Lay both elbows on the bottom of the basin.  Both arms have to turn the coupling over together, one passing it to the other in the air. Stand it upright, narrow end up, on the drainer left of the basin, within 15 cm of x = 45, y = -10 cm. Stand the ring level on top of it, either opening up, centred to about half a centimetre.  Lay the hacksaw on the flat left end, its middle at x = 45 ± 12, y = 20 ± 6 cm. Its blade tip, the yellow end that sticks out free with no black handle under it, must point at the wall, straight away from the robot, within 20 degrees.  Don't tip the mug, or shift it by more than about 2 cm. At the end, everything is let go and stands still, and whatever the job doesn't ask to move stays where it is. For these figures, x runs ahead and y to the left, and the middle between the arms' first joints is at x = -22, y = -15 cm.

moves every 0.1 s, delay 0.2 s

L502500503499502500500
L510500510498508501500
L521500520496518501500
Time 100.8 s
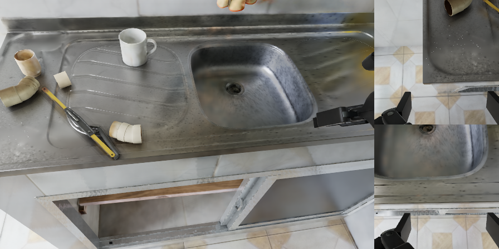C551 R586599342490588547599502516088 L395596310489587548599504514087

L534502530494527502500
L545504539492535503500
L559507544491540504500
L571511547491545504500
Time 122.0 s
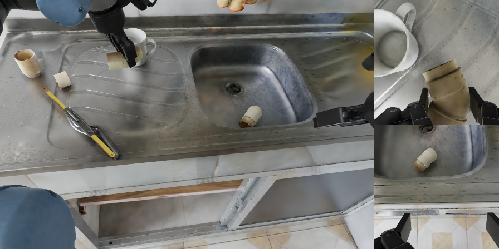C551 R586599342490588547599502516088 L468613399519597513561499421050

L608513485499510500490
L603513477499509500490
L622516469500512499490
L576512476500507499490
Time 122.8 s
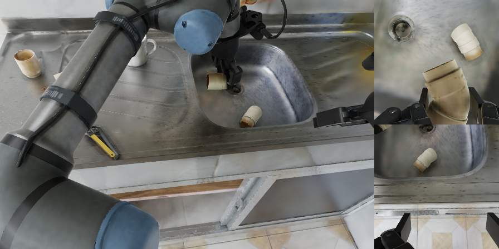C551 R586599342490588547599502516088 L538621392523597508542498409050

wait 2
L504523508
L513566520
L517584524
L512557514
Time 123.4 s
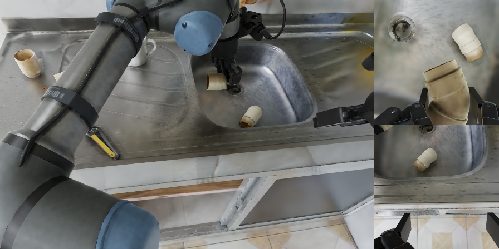C551 R586599342490588547599502516088 L538625394523597508542498409050

L504518504
hold
hold
hold
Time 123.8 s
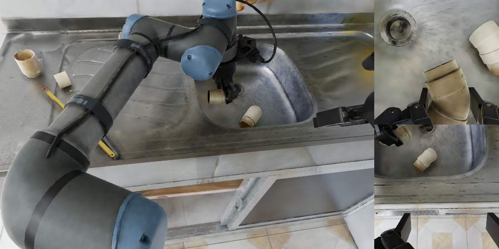C551 R586599342490588547599502516088 L542643399523597508542497409050

L500505499
L500510499500500501490
L500514499
L500513499
L500516499
L500516500
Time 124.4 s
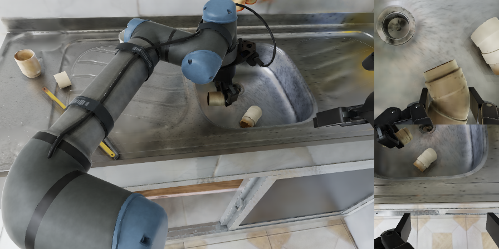C551 R586599342490588547599502516088 L542646398522597508542498409050

L501513500
L500515500
L500513500
L500511500
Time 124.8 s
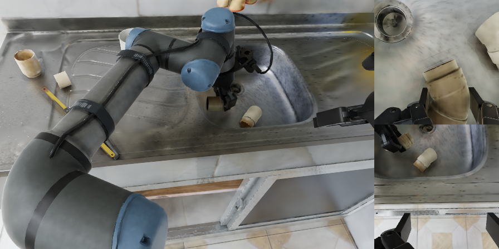C551 R586599342490588547599502516088 L542652398522597508542498409050

L500507500500501500524
L500505500500501500524
L500502500500500500524
L500502500500500500517
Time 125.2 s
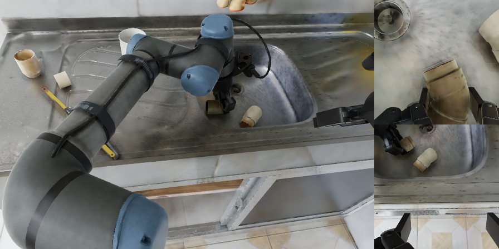C551 R586599342490588547599502516088 L542655398522597508541498409053

L500489500499500500505
L500475501
L498455498
L496445496
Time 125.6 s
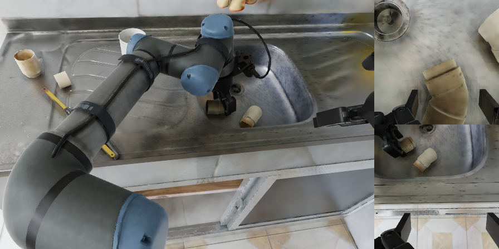C551 R586599342490588547599502516088 L542654398522597507541498409073

L492436490
L489433487
L486440483
L485444482
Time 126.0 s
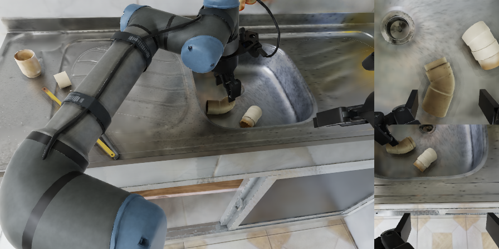C551 R586599342490588547599502516088 L540635396522597507541497409073

L480450474503493499500
L476450468505486499500
L482468476504488499500
L492484490502495500500
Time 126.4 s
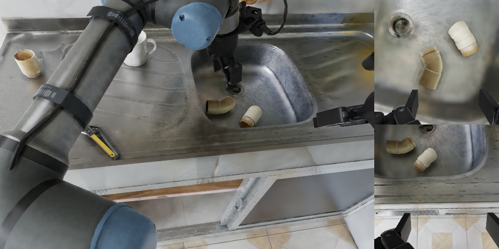C551 R586599342490588547599502516088 L535616388522597509545498411073

hold
hold
hold
hold
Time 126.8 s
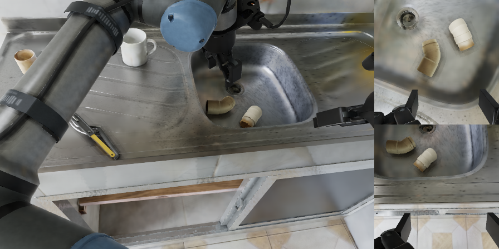C551 R586599342490588547599502516088 L531610384521597514551501414073

L495500504501498500500
L480500514502492500500
L457501528505484499500
L432500541508476499500
L410501547510469499500
L391500548512464498500
L376501543513459497500
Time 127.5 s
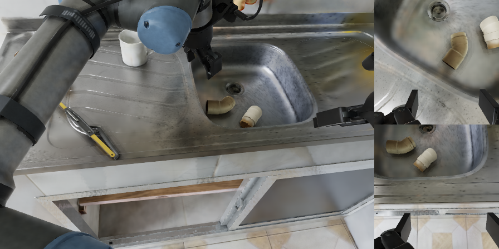C551 R586599342490588547599502516088 L514610393518595524568506427073

L365500534515457496500
L360499522516455496500
L359499508517456496500
L366498495517458495500
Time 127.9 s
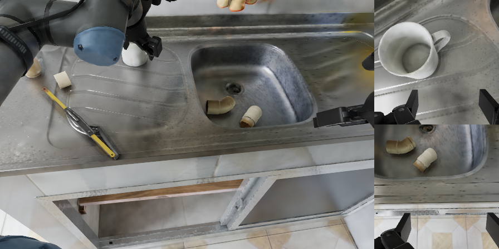C551 R586599342490588547599502516088 L469611406503589545595512472073

L377499483517461495500
L392498476516465496500
L411498473514471497500
L434498476511478498500
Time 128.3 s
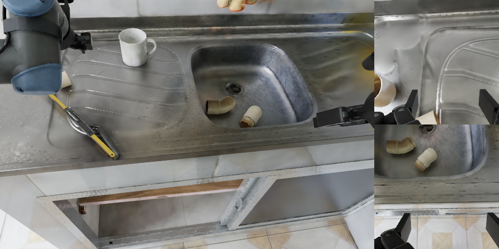C551 R586599342490588547599502516088 L422611402479578559597507525073

L460499483507487498500
L482499493504494499500
L495499498
hold
